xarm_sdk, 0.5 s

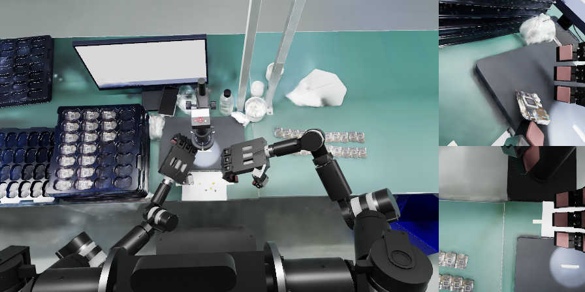R 373 -190 230, -79 30 -54, 61 45 -65, 74, tips -30 89 165, -12 167 191, -17 191 168, -15 210 139. L 519 86 39, 22 -68 -70, -96 -28 -4, 71, tips -23 -97 160, -14 -169 179, -19 -194 156, -18 -212 127. Camera 60 -48 1466, 34 -2 -94, -4 -100 1
right.set_servo_cartesian([372.6, -190.2, 230.1, -129.9, -32.5, 93.7])
right.set_gripper_position(540)
right.move_thumb(-29.7, 88.7, 164.6)
right.move_index(-11.6, 166.8, 191.1)
right.move_middle(-16.9, 191.1, 167.7)
right.move_ring(-14.9, 210.2, 139.1)
left.set_servo_cartesian([519.3, 86.5, 39.1, -177.1, -45.6, -75.8])
left.set_gripper_position(498)
left.move_thumb(-23.3, -96.9, 160.2)
left.move_index(-13.6, -169.0, 178.6)
left.move_middle(-18.7, -194.1, 156.0)
left.move_ring(-18.3, -212.2, 127.0)

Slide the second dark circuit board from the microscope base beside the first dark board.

right.set_servo_cartesian([372.7, -190.0, 230.0, -129.9, -32.6, 93.6])
right.move_thumb(-29.9, 88.6, 164.6)
right.move_index(-11.0, 167.2, 191.5)
right.move_middle(-17.1, 190.9, 167.5)
right.move_ring(-14.4, 210.7, 139.5)
left.set_servo_cartesian([502.4, 87.4, 43.8, -177.1, -45.6, -75.7])
left.set_gripper_position(494)
left.move_index(-12.9, -169.8, 179.2)
left.move_middle(-18.1, -194.8, 156.5)
left.move_ring(-17.5, -213.0, 127.5)
